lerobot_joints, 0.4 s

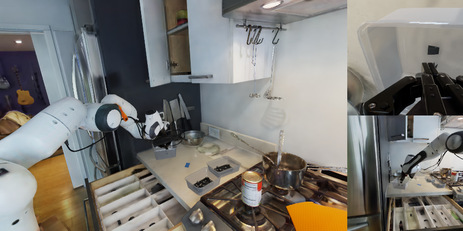R joints 12 61 2 -68 -3 156 -33, 838 201 49, 43 11 -90, -67 70 -23, 4. Camera 6 -579 580, 75 62 -25, 62 -78 -9
{"j1.pos": 12.0, "j2.pos": 61.1, "j3.pos": 1.9, "j4.pos": -68.1, "j5.pos": -2.6, "j6.pos": 156.2, "j7.pos": -33.0, "grip.pos": 4}

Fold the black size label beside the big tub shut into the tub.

{"j1.pos": 11.7, "j2.pos": 63.6, "j3.pos": 2.4, "j4.pos": -64.3, "j5.pos": -3.3, "j6.pos": 154.9, "j7.pos": -34.5, "grip.pos": 0}
